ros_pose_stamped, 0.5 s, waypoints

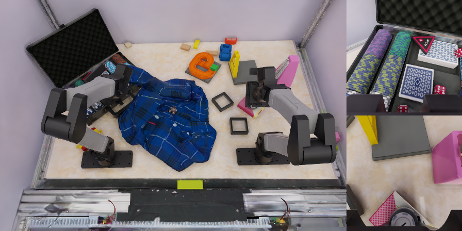R 222 -299 33, 54 -3 -84, -6 -100 0, 44. L 255 326 55, 42 64 -64, 83 -55 -1, 12. Camera -325 20 950, 48 2 -88, -1 -100 -3
right_pose: {position: {x: 0.2216, y: -0.2994, z: 0.0325}, orientation: {x: 0.960, y: -0.028, z: 0.279, w: 0.008}}
right_gripper: {position: 0.0445}
left_pose: {position: {x: 0.2548, y: 0.3256, z: 0.0546}, orientation: {x: -0.800, y: -0.427, z: -0.369, w: 0.203}}
left_gripper: {position: 0.0125}

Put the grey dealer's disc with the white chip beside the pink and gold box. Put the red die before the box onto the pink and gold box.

right_pose: {position: {x: 0.2188, y: -0.3067, z: 0.0670}, orientation: {x: 0.961, y: -0.030, z: 0.276, w: 0.011}}
right_gripper: {position: 0.0319}
left_pose: {position: {x: 0.2589, y: 0.3223, z: 0.1385}, orientation: {x: -0.846, y: -0.329, z: -0.390, w: 0.156}}
left_gripper: {position: 0.0000}
